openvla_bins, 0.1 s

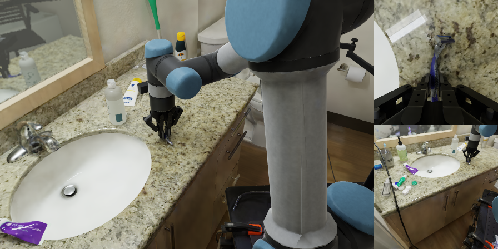R -72 26 950, 1 79 62, 87 -31 39, 12. Camera 631, 0 -79 -62

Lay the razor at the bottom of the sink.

125 122 122 127 130 131 0
